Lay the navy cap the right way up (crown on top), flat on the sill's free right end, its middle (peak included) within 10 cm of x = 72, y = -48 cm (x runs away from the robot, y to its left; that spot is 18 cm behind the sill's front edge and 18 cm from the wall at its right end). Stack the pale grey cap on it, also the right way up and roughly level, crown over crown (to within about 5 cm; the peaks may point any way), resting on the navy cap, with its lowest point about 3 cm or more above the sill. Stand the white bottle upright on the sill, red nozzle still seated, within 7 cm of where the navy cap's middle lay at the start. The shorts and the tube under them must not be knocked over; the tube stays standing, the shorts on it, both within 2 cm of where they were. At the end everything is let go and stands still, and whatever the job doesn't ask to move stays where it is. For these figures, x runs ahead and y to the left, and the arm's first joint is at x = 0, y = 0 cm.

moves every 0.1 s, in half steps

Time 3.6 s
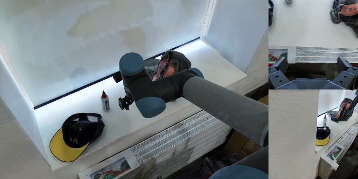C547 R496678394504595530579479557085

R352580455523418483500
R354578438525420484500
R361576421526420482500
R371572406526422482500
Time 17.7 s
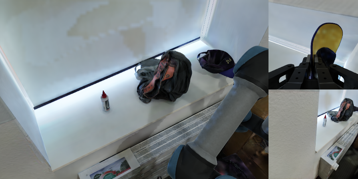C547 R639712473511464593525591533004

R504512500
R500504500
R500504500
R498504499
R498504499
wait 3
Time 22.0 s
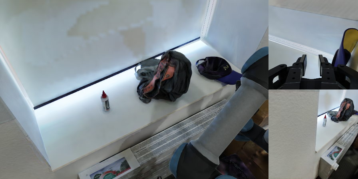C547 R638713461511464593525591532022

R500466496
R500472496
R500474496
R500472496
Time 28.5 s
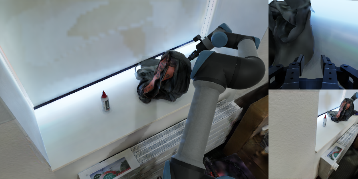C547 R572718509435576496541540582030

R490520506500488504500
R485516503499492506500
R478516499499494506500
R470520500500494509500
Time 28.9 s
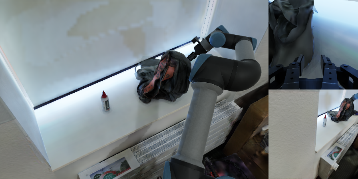C547 R568721509432573492535542584030

R472520501500494509500
R473520499497494510500
R475518500498492508500
R472516497499496506500
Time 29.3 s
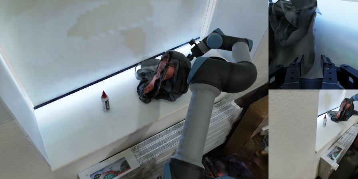C547 R564725509429569488529544585030

R472512497
R473510495
R479504498
R488500498
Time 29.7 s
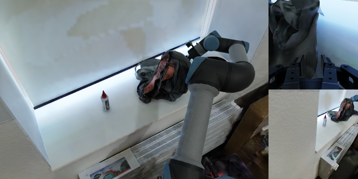C547 R559727509428568488528544585030

R496496500
R503492499499500502486
R505492498499500502486
R504494500500500500471
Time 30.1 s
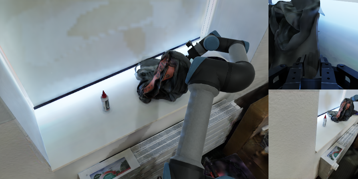C547 R559727509428568488528545585021

R504498500500500500479
R504498500500500500479
R503498499500500500479
hold
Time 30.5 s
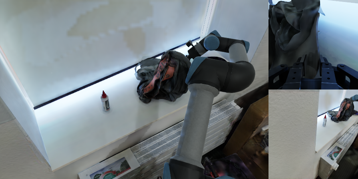C547 R559726509428568488528545585020

hold
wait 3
R513496500503498499490
R526492502
R535488503505496498490
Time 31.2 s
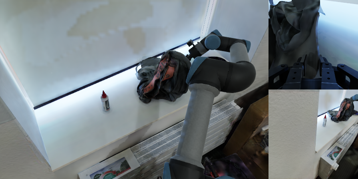C547 R561725509428568488527544586019

R533490502
R530490498503496499482
R532486499503498499482
R535486498504496500483
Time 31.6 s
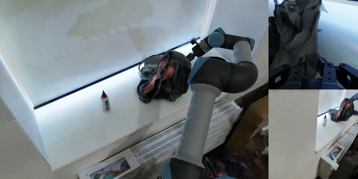C547 R566722509428568488525542587015

R535488498504498500484
R531482496505496503485
R529480493506498506485
R527474492508496506490
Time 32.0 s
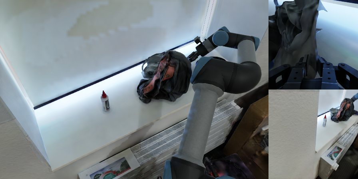C547 R570719508427567489523539589013

R527472492508498506490
R526472494508496506490
R526470494508498506490
R524472493508498506490
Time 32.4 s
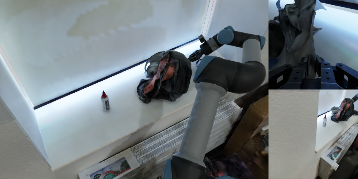C547 R574715507424564491519536591010

R523470494511498508490
R523468494517496511490
R522466496521496511491
R519472494518498509492
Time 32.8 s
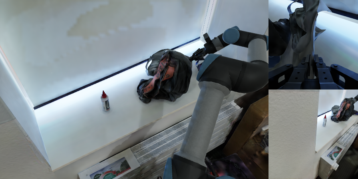C547 R577710506420560495515528595007

R518470496519498510493
R520468497526498511494
R520468497526496511494
R520470497528498511495
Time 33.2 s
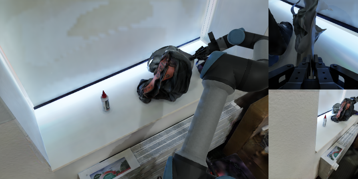C547 R580706506416554502512515598005

R519468499533498511495
R514472499528500508495
R516470500530500507495
R516468500532500508495
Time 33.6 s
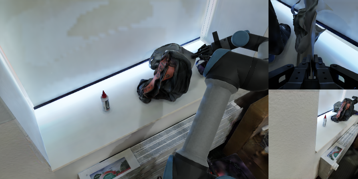C547 R582702506413549510511498599005

R514472499528500506495
R513472500528502503495
R516470500532502504495
R521464500543504505495
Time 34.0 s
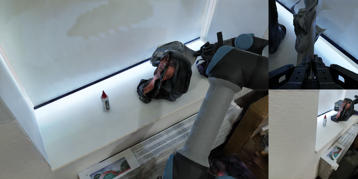C547 R584698506412542520512479597005

R521464500543504505495
R519464499544506503495
R519464499543506500495
R519464499544506498495
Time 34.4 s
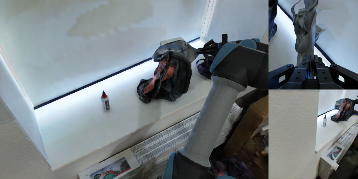C547 R587693506412534533515454587005

R519464499543506496495
R513474500529504497495
R507484499512504499495
R504492500
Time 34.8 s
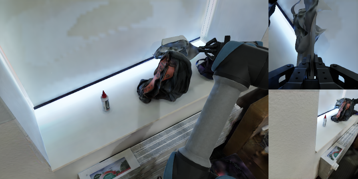C547 R589689506413529540517441579005

R503494499
R504494500
R504494500
R503496499
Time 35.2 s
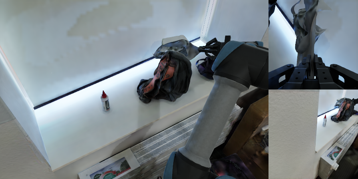C547 R589689506413529540517441579005

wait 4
R500498500503500499495
R501500498506500501495
R501500498512500504495
R502500496518502505495
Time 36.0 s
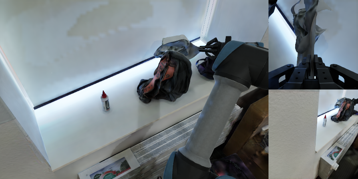C547 R589688505413526542518437576005

R502502496524504506495
R504506493528506506495
R506504492534508509495
R509502491539512507495
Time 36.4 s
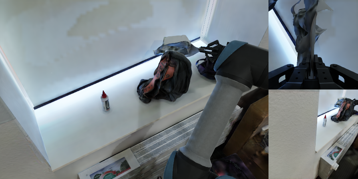C547 R590688504414514549524425562005

R515500490542516506495
R518502487543520505495
R525502484546524504495
R530502482547530500495
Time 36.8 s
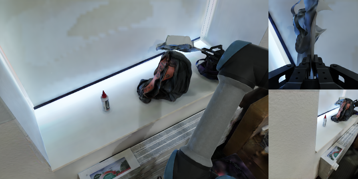C547 R594688502421496562533413536005

R536502479548534499495
R542504477546538495495
R546506470544542494495
R551510468541546490495
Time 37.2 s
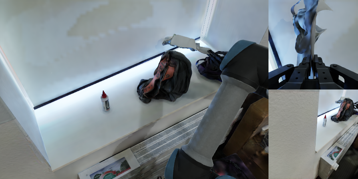C547 R601689498438478575535406501005

R554512463538550488495
R558514459534552484495
R558516454529554484495
R560518451524554481495
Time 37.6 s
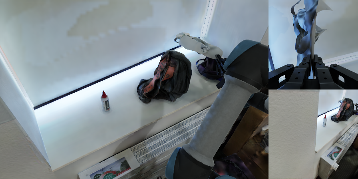C547 R612691490462466586521406472005

R557520449519554481495
R556520446516552479495
R551522446510550481495
R549522447508546481495
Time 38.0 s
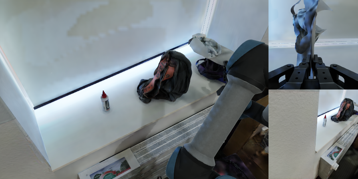C547 R622695480487461591498408460005

R542522447505542482495
R537518452502538483495
R530520457499532486495
R526516464498526490495
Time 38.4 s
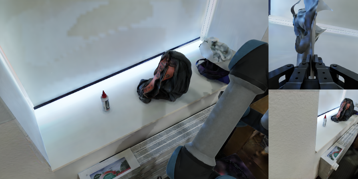C547 R629698472504460592480410461005

R517514473499518493495
R509508482500512496495
R502506492499506497495
R501504498
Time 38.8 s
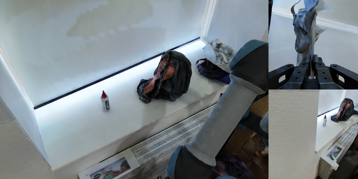C547 R631699469509460591475411463005

hold
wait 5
R502540508
R504614518
R503646520
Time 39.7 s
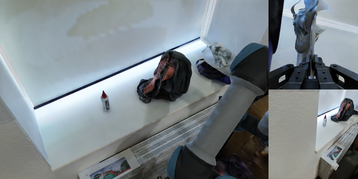C547 R631710471509460591475410463005

R501600512
R500532504
hold
hold
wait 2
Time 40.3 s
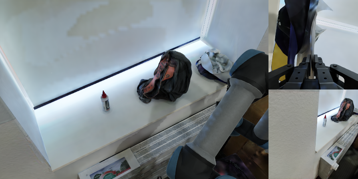C547 R631719472509460591475410463005

R500498500500500500523
R499500497500500500523
R498504487500500500523
R498508478500500500512
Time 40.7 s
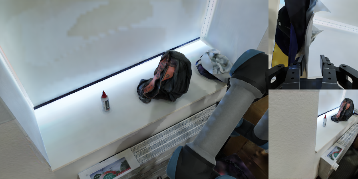C547 R631719471509460591475411463027

R497514471
R498516470
R497516467
R497516467
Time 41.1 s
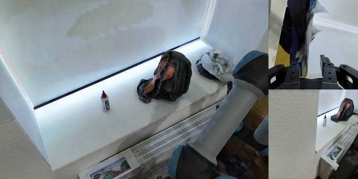C547 R630721466509460591475411463028

R497516467
R497518467
R499512477
R500500479
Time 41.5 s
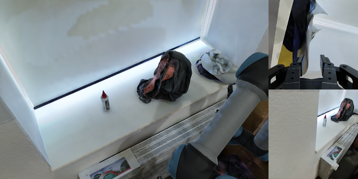C547 R630723461509460591475411463028

R499486481
R498480474
R499482481
R500478487
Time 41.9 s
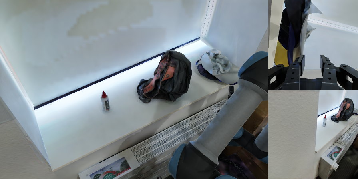C547 R630720458509460591475410463028

R501472494
R501464494
R501464494
R501464494
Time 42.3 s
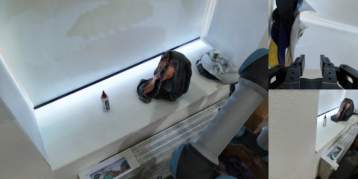C547 R630714457509460591475410463028

R500478496
R500478496
R500474496
R501464494
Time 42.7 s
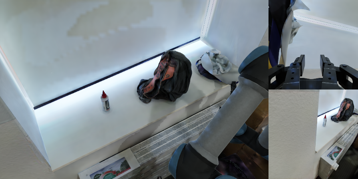C547 R629710456509460591475410463028

R501464494
R501466494
R500478496
R500490496
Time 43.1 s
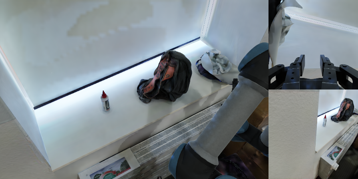C547 R629705456509460591475411463028

hold
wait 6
R499492502
R490472506500496504500
R478444511501492512500
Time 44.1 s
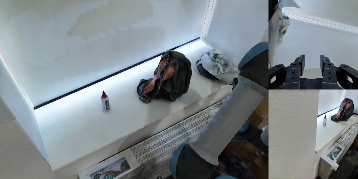C547 R629702456509460591477410463028

R460412515501486519500
R442388515501482523500
R426368511500478525500
R410354502500476530500
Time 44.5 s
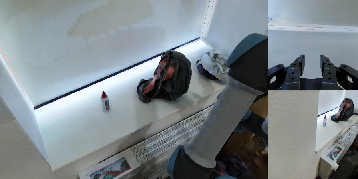C547 R618681458504461592494408461028

R395346489498476533500
R380346475499474536500
R369350460499474536500
R363360447499472536500
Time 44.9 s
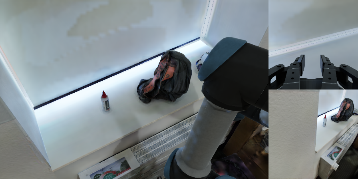C547 R597654453498462592521409463028

R361374433496474537500
R364390423496474534500
R372408416496476532500
R384424416496478529500
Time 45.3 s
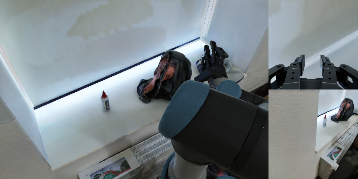C547 R573634439491463592545416470028

R399444421497480528500
R420460433495484522500
R440474447498488517500
R463486467497494510500
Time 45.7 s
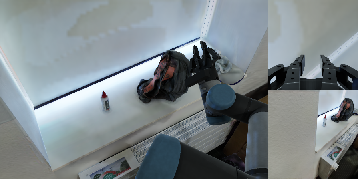C547 R560627428487463592558422477028

R482496486
R495500497
hold
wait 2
R489510508495496504500
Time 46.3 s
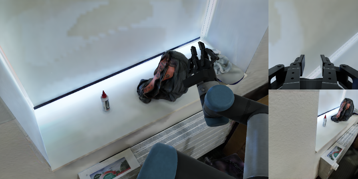C547 R558627426487464592559423478028

R463536528484486514500
R418576552466472530500
R369618568446460542500
R319658564429452548500
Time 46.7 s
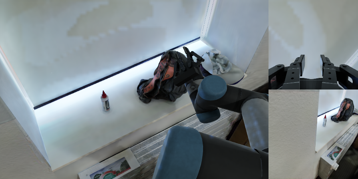C547 R542642435475483595574434507028

R277690544416448548500
R249714507408450541500
R334642493438468523500
R335644464440472515500
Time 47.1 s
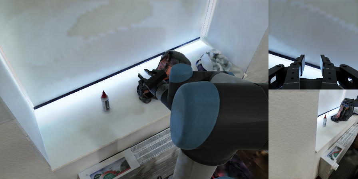C547 R505673437450519585578466553028

R331654439435472511500
R348636442443474508500
R376616434452480504500
R401598434461484502500
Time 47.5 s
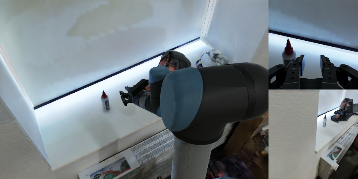C547 R479696426438542566570491571028

R401598431460484499500
R456544468482492500500
R488512493
hold
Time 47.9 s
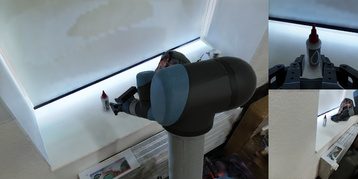C547 R470705420435549557566500575028

hold
hold
R494512506498500499540
R489518512498500499540
